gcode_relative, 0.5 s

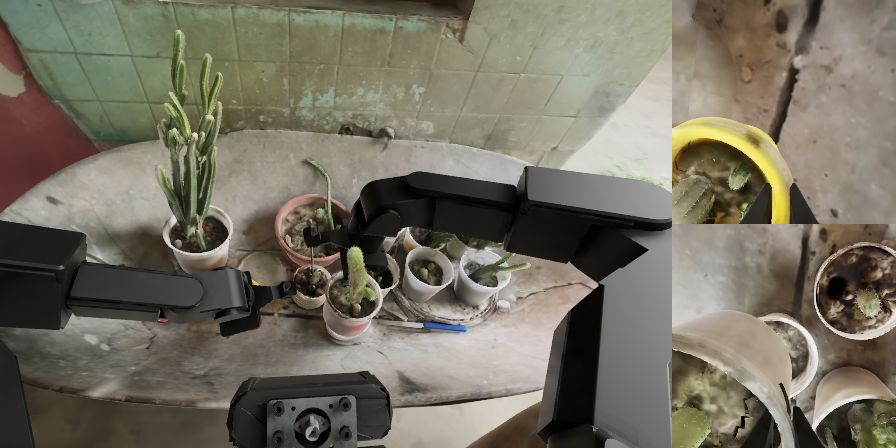R 384 -91 176, -10 20 -97, 100 4 -9, 9. L 367 106 78, 30 -4 -95, -93 -20 -29, 8. Camera 46 8 720, 64 -12 -76, -9 -99 8

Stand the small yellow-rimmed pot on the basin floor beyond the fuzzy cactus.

T1 G91 G1 X0.0 Y0.0 Z0.0 A0.0 B0.0 C0.0 S0.0
T2 G91 G1 X104.9 Y-27.3 Z6.6 A-7.8 B-1.8 C8.8 S0.0
